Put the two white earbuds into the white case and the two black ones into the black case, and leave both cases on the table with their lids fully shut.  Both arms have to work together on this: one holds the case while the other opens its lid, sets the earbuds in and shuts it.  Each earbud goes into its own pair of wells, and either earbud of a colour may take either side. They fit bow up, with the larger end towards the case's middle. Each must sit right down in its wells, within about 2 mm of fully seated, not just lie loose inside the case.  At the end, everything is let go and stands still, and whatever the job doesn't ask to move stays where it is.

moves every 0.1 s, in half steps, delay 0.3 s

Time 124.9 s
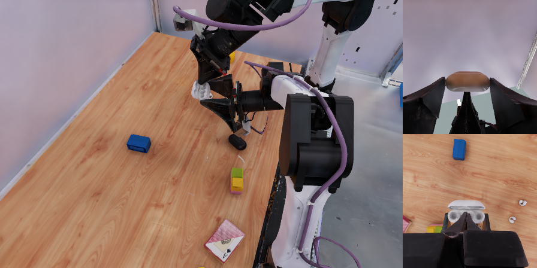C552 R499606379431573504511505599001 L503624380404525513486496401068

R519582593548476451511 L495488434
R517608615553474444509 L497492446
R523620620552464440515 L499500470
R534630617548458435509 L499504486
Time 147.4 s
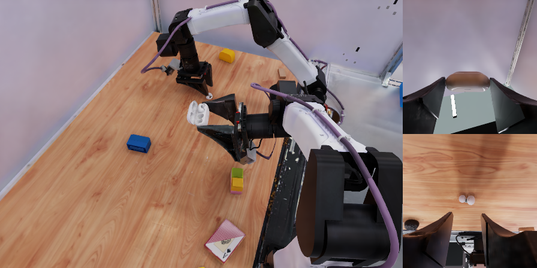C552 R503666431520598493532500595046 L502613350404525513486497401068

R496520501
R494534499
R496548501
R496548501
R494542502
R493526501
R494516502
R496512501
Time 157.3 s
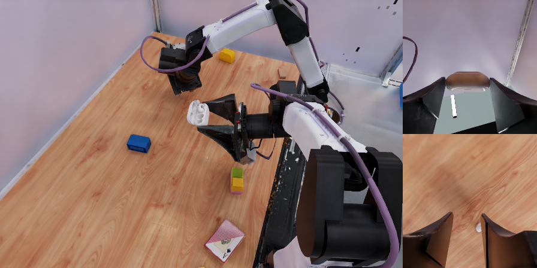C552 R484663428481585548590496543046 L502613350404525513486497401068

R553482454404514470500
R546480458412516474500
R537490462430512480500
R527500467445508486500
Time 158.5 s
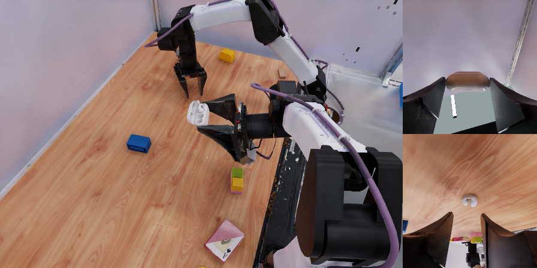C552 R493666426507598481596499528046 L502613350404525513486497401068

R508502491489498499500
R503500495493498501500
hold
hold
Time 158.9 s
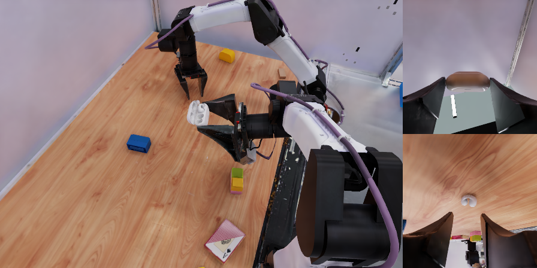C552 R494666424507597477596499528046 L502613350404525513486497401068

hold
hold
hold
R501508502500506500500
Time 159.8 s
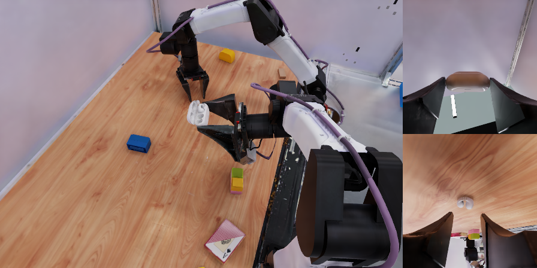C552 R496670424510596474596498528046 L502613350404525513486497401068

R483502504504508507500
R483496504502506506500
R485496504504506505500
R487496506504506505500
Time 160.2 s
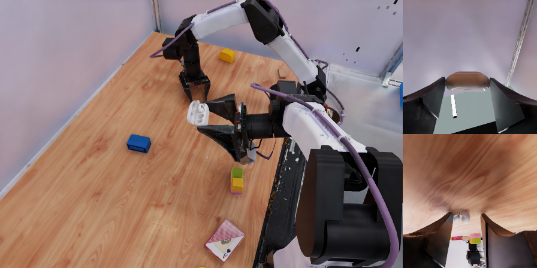C552 R496674424509596473597498525046 L502613350404525513486497401068

R488496504504506505500
R488496504504506505500
R491496505504506502500
R493496504
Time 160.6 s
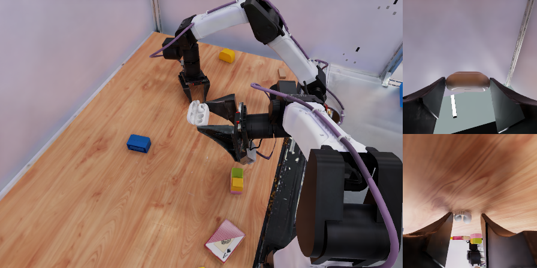C552 R496674424508596473597499525046 L502613350404525513486497401068

R494496505
R495496504
R495494504
R495496504
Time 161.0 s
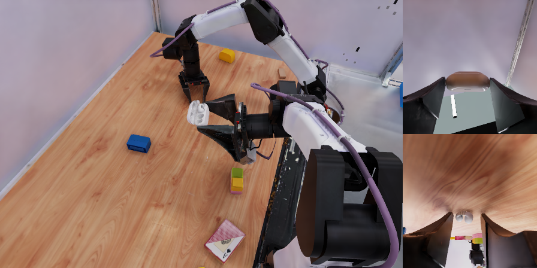C552 R495674424507596473597499522046 L502613350404525513486497401068

R495496504
R495496504
R495496504
R495496504
R497496503
R497496500
R500496497
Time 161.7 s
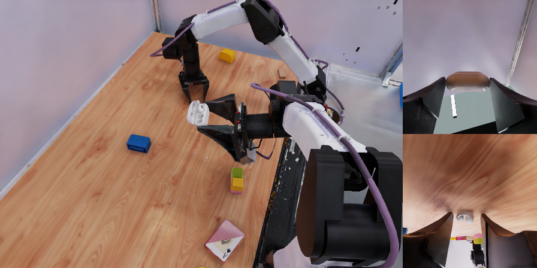C552 R495674424507596474598499522046 L502613350404525513486497401068

R500496497
R502496496
R502496496
R502496496498502501500
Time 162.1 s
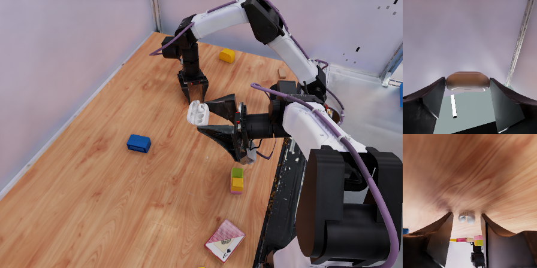C552 R494674425506597475598500522046 L502613350404525513486497401068

R502494496498504501500
R502494496498506501500
R503494495498508501500
R506498495499508498500
R509502495497506497500
R509504495497504497492
R511504494497504497492
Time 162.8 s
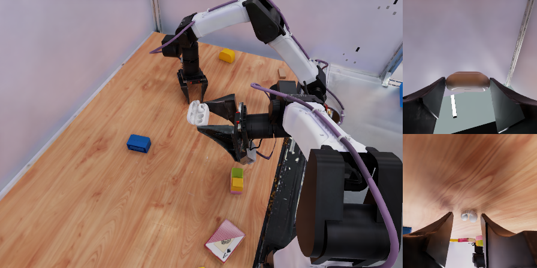C552 R493673425503597476598501520046 L502613350404525513486497401068

R511504494497504497494
R509502495
R502500496
hold
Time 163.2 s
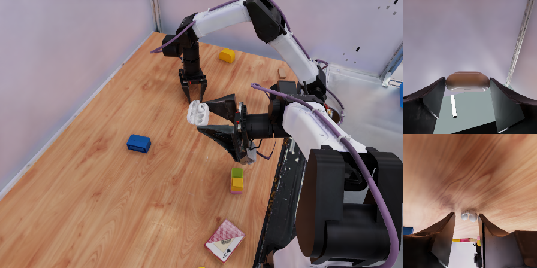C552 R494673425504597475598500518039 L502613350404525513486497401068

R500498497497500500489
R500498497497500500489
R500498497497498500492
hold
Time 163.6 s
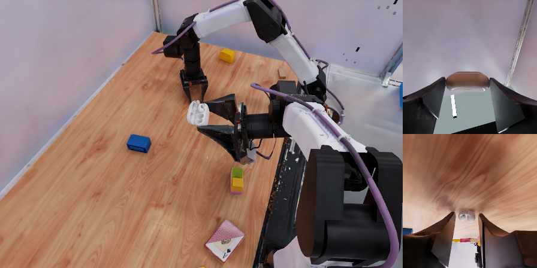C552 R495673425504597475599500517032 L502613350404525513486497401068

hold
hold
R501500502500498500494
R501500502502498499494
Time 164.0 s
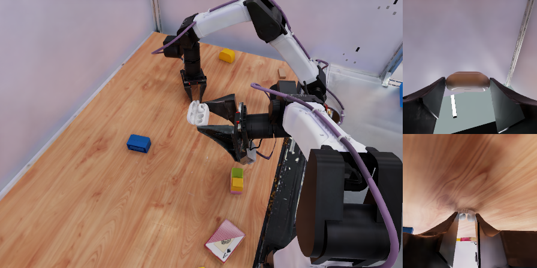C552 R494673424504597474599501517028 L502613350404525513486497401068

R501500502502500499495
hold
hold
R501500502500500500506
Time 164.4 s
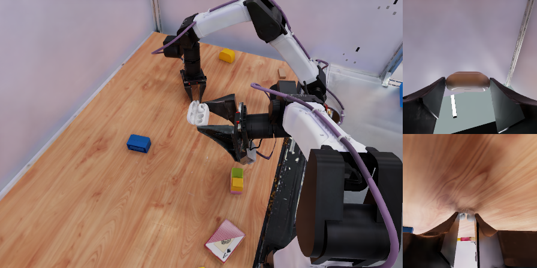C552 R495673424504596474599500517026 L502613350404525513486497401068

hold
R500498503
R500490503503498500500
R501482504
R498462501508490504500
R499444498513482507500
R496420480527466517500
R494402464537452527500
R493388431546434537500
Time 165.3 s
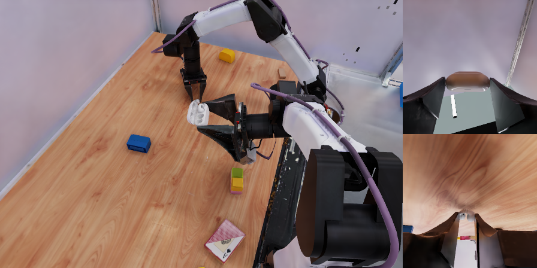C552 R494669425504597476598501520026 L502613350404525513486497401068

R490384415552424545500
R498388412556422550500
R500396418559424550500
R501398425557430554500
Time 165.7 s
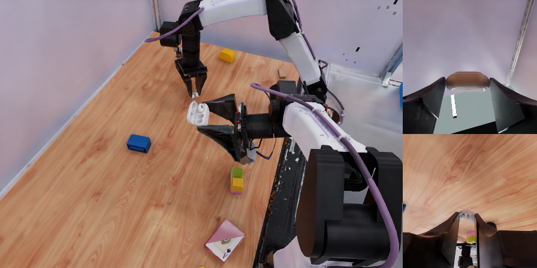C552 R493652414492599491588511545026 L502613350404525513486497401068

R496396429557436557500
R504394432554442559500
R507386432551446562500
R517384435546450563500 L498512510496500498490
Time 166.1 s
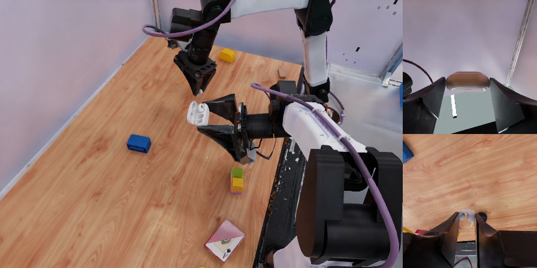C552 R498630394464593507556516581026 L502613350404525513486497401068

R519382435542454564500 L494526518492498496490
R522394441535460562500 L493540542489498496490
R520404445529464561500 L491546564489498496490
R500438462523476554500 L492548592493498495490
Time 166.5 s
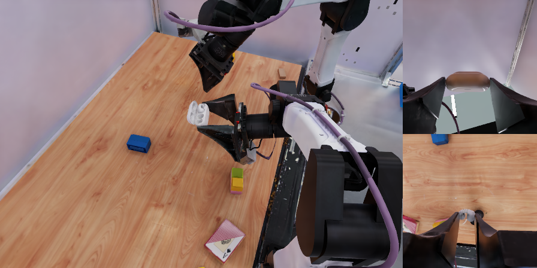C552 R505613382440580508528512595026 L502615351404525512486495401068

R483464473518484550500 L496546612
R457496486511494542500 L501534615506500498490
R442518493506500536500 L506524606510500500490
R440516492501502530500 L510502579516502500490
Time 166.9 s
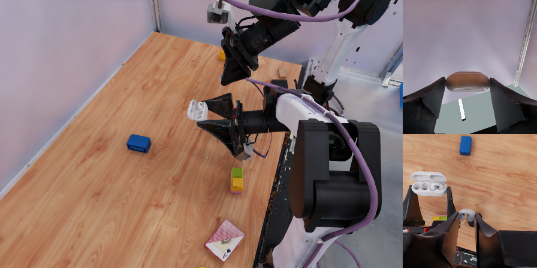C552 R513602374422563501506506600026 L501622363404526509487488402068

R444508491497504528500 L514486561518504500490
R454492491496504524500 L510482531514502501490
R462486495496506521500 L511486520511502501490
R467484498497506518500 L509492514
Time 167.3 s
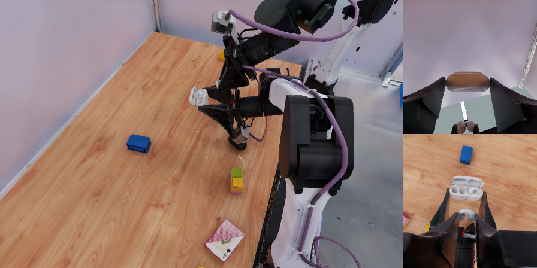C552 R510607374417556501503502600026 L502626377404526510487492401068

R472488500497506515500 L506498508
R474492500499506514500 L505498506
R476494502500506513500 L505496506
R480494501499506511500 L505496506
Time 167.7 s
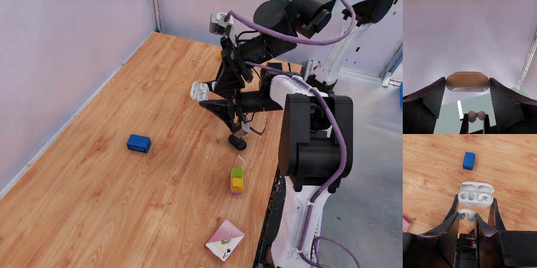C552 R508606373415553500503504600026 L502624379404526512487495401068

R483492498498504510500 L504496505
R487492497498502507500 L501496504
R492496496
R496500498
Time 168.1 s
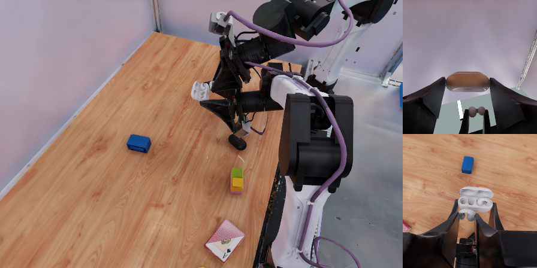C552 R506606373413550502505504600026 L503624380404526513486496401068

R499504498
R500506500
R502508499
R502508499
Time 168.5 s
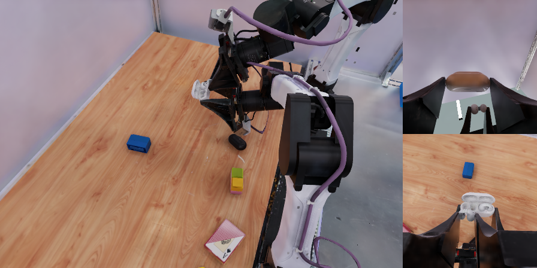C552 R505605373412547502505505600026 L503624380404525513486497401068

R502508499
R502506499
R500506497
R502504499
hold
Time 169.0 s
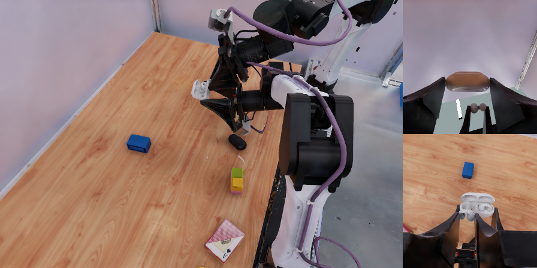C552 R505605373412548503505504600026 L503624380404525513486497401068

hold
hold
R496504498
R490508500502496499500
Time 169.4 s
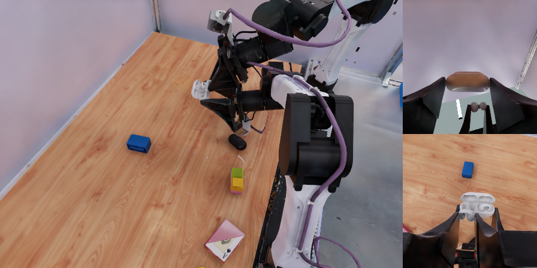C552 R505606373412548503505504600026 L503624380404525513486497401068

R477516503
R467520504500498503500
R466520499
R472514494497498505500
R481504490495496507500
R488496489495496507500
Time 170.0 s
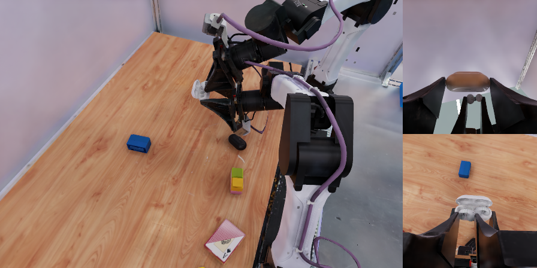C552 R501610376413550505506502600026 L503624380404525513486497401068

R492496491497496505500
R494494492
R495494494
R495494494
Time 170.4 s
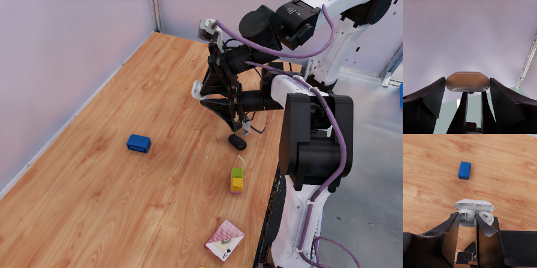C552 R500611375413549504505502600026 L503624380404525513486497401068

R495494494
R496494495
R496496495
hold
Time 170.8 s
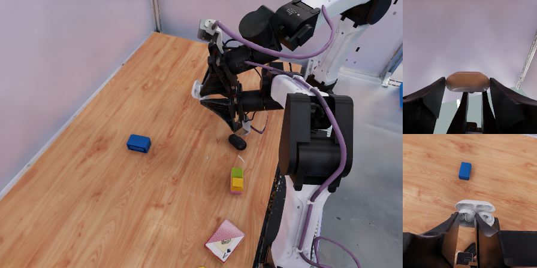C552 R500611375412548503505502600026 L503624380404525513486497401068

hold
hold
hold
hold
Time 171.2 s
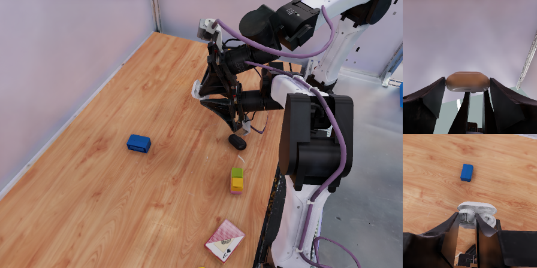C552 R499610374412547502504504600026 L503624380404525513486497401068

R501502502
R501504502
R504508502
R504510502
R506508501
R506504501
R508502501
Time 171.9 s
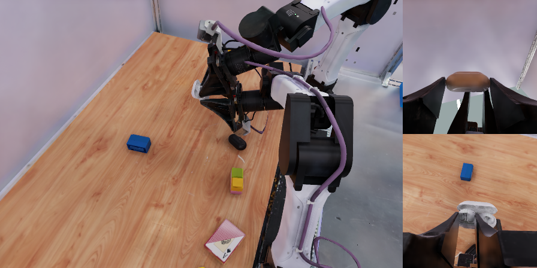C552 R499612374412548502504503600026 L503624380404525513486497401068

R510502502
R510502502
R510500502
R510502502
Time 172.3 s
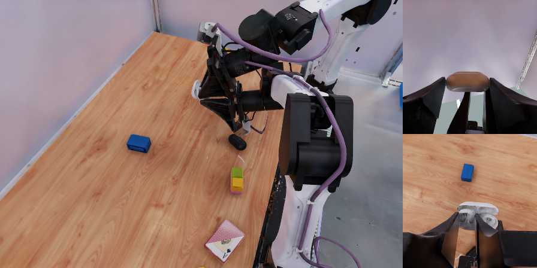C552 R499612374411546502504504600026 L503624380404525513486497401068

R510502502500500497514
R508502504
R507502505
R506504508503504497492
R505504509503504497491
